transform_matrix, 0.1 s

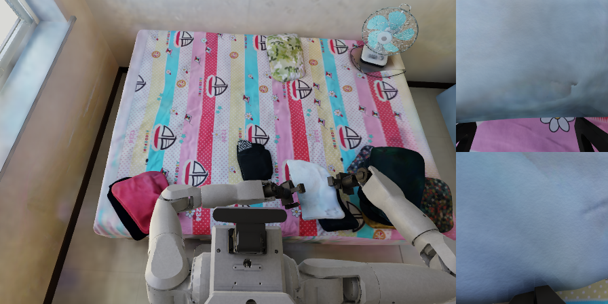R 423 -487 164, 3 32 -95, 100 1 4, 0. L 388 -297 127, 9 -73 -68, -99 -14 2, 89. Camera 20 55 1391, 43 0 -90, 2 -100 1
right matrix: -0.021 0.999 0.030 0.423 0.949 0.011 0.316 -0.487 0.315 0.035 -0.948 0.164; gripper: 0.000
left matrix: 0.106 -0.990 0.090 0.388 -0.672 -0.138 -0.727 -0.297 0.733 0.017 -0.680 0.127; gripper: 0.089

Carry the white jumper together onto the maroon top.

right matrix: -0.096 0.995 0.027 0.444 0.904 0.076 0.421 -0.409 0.417 0.065 -0.907 0.170
left matrix: 0.085 -0.993 0.085 0.417 -0.650 -0.120 -0.751 -0.235 0.755 0.008 -0.655 0.148; gripper: 0.090
